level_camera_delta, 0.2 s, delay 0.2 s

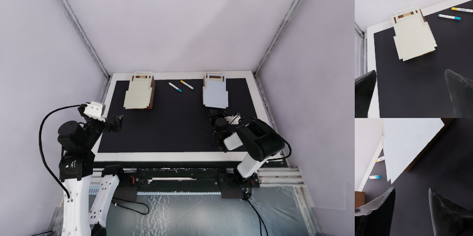R 205 785 470, 19 24 95, 55 77 -31, 45. L -304 540 332, 21 16 96, 95 20 -24, 93. Camera 855, -2 87 49, 100 3 0

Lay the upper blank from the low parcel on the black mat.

R500494501502501501499 L500500500
